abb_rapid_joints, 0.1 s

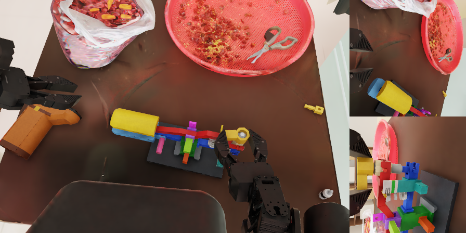R joints -21 -82 64 -157 106 -1 74, 358 -169 178, 87 9 -48, -10 99 0, 56. L joints -91 91 -99 -117 62 24 -35, 438 249 178, 37 -65 -67, -87 -50 0, 30. Camera 73 -45 819, 45 4 -89, 9 -100 0
T_ROB_R: MoveAbsJ [-21.2,-81.8,63.7,-157.5,105.8,-1.4,73.5], vmax, fine, tool0;
T_ROB_R: g_MoveTo 56.0;
T_ROB_L: MoveAbsJ [-91.1,90.7,-99.3,-117.0,61.6,23.8,-35.3], vmax, fine, tool0;
T_ROB_L: g_MoveTo 30.4;

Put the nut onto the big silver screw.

T_ROB_R: MoveAbsJ [-21.7,-70.0,63.9,-156.0,105.7,-3.5,88.8], vmax, fine, tool0;
T_ROB_R: g_MoveTo 44.3;
T_ROB_L: g_MoveTo 30.9;
